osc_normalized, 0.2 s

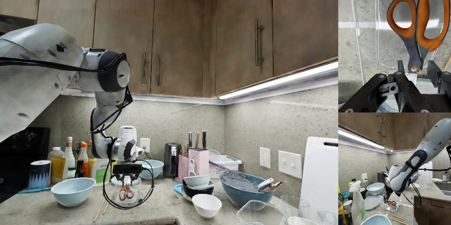R 672 207 50, 28 17 -94, -54 84 -1, 40. Camera -26 -315 405, 92 38 6, 38 -93 4

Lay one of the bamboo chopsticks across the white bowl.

[-0.044, -0.024, 0.135, 0.000, 0.000, 0.000, 0.10]
